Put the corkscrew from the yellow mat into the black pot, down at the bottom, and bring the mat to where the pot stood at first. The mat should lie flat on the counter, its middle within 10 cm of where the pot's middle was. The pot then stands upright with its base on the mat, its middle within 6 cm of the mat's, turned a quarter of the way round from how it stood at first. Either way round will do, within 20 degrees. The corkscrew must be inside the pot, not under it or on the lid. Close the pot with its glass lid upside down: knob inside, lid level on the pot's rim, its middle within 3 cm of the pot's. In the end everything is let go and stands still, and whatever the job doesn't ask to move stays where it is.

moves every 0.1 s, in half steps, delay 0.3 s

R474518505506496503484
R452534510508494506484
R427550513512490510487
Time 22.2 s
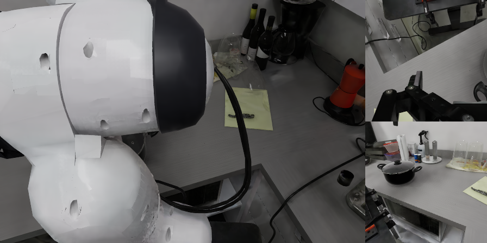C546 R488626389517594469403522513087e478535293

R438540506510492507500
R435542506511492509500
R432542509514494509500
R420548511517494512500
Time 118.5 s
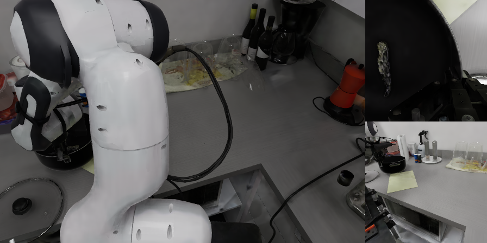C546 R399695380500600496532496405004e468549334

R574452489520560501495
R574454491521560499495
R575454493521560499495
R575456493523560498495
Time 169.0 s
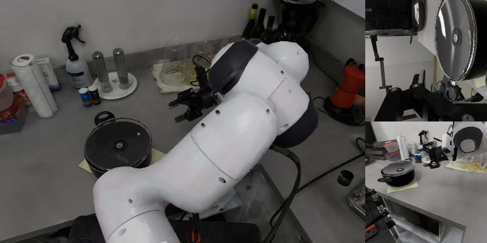C546 R488666412409530470527595512079e534579337

R512524510496502496500
R511520512496502496500
R508512514
R504506513
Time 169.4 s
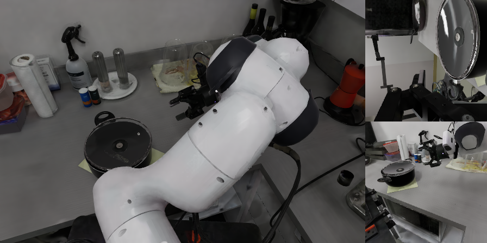C546 R488667412410530469528595511079e533578337

R503504509
R501504504
hold
hold
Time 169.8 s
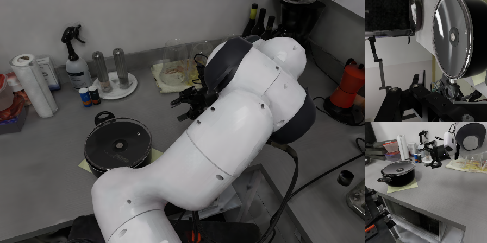C546 R489668414410531469530595510079e533579338

hold
hold
R501496499
R503496497
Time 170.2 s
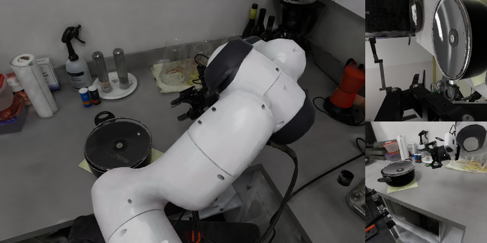C546 R489669414410531470529595509079e533580338

R502496496
R502498496
R500498497
R500498497
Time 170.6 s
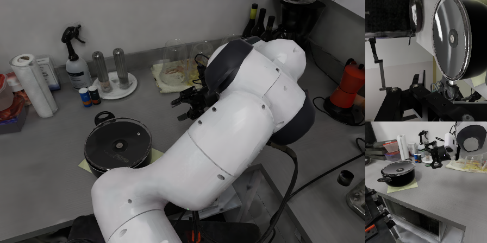C546 R489669414410531470529595509079e533580338

hold
hold
hold
hold
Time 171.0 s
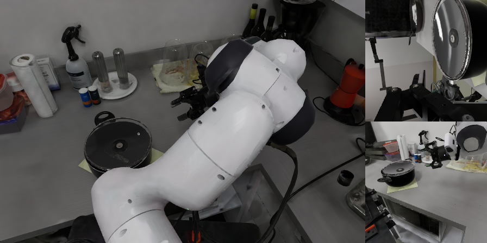C546 R489669414410530470529595509079e533580338

hold
hold
hold
hold
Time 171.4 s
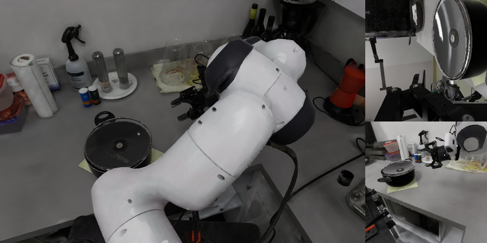C546 R489669414410530470529595509079e533580338

done
